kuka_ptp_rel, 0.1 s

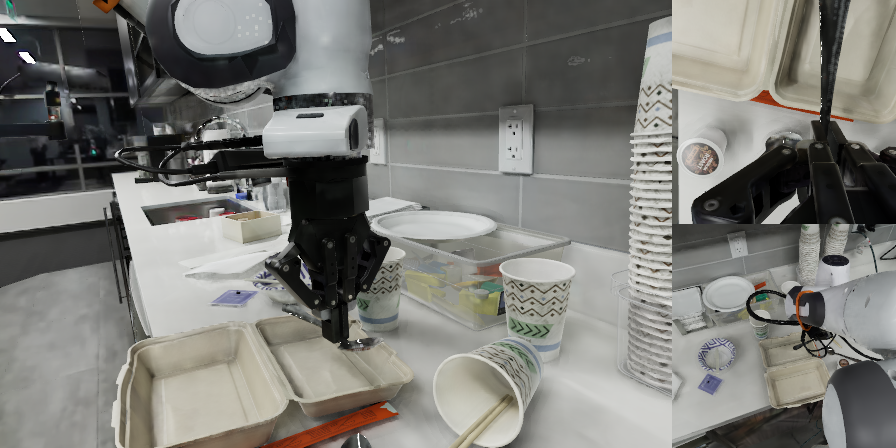R joints -49 -6 19 -140 3 135 63, 407 -230 114, -1 2 -100, 100 -10 -2, 8. Camera 151 -544 307, 63 75 -21, 75 -66 -7

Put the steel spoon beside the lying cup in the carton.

PTP_REL {A1 0.61, A2 -1.95, A3 0.38, A4 -2.39, A5 1.08, A6 0.47, A7 0.61}
GRIP(0.1)
